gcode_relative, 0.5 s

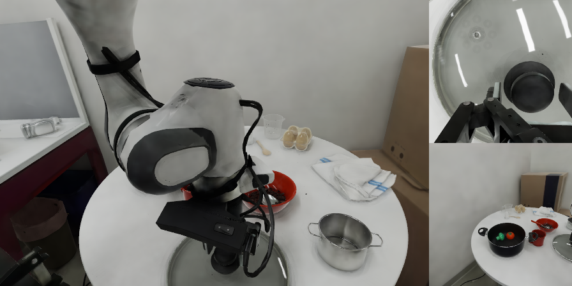R 413 -181 47, 0 0 -100, -9 100 0, 68. Camera 141 -357 456, 75 49 -44, 51 -86 -8

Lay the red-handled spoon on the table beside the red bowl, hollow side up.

G91 G1 X10.1 Y2.5 Z62.3 A1.0 B-1.9 C7.9 S67.6
